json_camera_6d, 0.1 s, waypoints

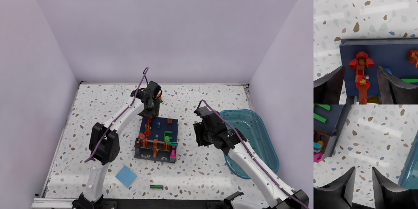R 203 156 881, -17 1 99, 95 -26 16, 29. L -40 59 1038, 7 20 98, 99 12 -10, 57. Camera 996, -1 -56 -83
{"right": {"position": [0.203, 0.156, 0.881], "rotation": [-0.257, -0.966, -0.030, 0.952, -0.259, 0.165], "gripper": 0.029}, "left": {"position": [-0.040, 0.059, 1.038], "rotation": [0.137, -0.973, 0.184, 0.988, 0.121, -0.096], "gripper": 0.057}}

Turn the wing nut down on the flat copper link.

{"right": {"position": [0.203, 0.156, 0.880], "rotation": [-0.268, -0.963, -0.035, 0.948, -0.270, 0.169], "gripper": 0.029}, "left": {"position": [-0.038, 0.062, 1.046], "rotation": [0.096, -0.980, 0.174, 0.994, 0.084, -0.075], "gripper": 0.058}}
